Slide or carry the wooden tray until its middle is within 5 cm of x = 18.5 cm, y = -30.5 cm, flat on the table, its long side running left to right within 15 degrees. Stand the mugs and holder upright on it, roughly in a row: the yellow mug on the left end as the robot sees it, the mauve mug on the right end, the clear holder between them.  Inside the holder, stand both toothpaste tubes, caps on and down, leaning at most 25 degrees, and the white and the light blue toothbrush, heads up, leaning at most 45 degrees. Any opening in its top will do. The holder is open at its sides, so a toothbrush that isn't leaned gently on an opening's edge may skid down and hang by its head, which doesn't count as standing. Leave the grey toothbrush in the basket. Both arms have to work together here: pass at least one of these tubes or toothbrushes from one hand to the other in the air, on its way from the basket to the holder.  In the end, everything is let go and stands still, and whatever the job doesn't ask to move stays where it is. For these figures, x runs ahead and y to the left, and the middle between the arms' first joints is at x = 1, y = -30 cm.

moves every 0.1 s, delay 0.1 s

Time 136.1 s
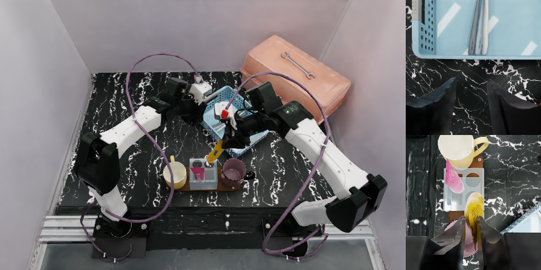C560 R510675336419558496498503600014 L493699384561564546562498421037

R501505501501502498490 L502502509498493504500
R501503501502503498490 L502502509498493504500
R501502501502502499490 L503502509498493503500
R501502501502502499490 L501502508499494503500
R502503500501502498490 L500501505499495502500
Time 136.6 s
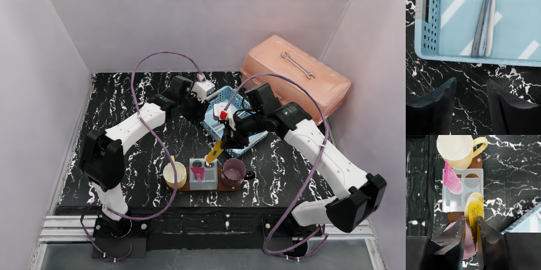C560 R510676336419558497498502600014 L494700386557567548566498425037

R502502500 L500498505500496502500
R501502500 L501497505501497501500
R501502500 L501497505
L501498504
L500499503
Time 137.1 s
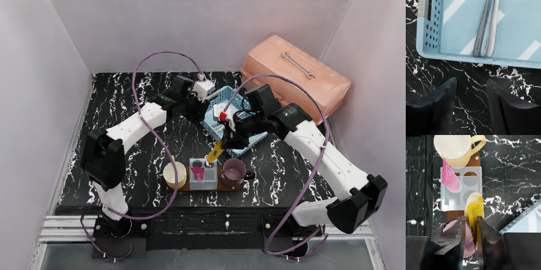C560 R510676336420559499500501600014 L494700387555568549568498427037

hold
hold
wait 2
R498500497
R497501495
R496501494
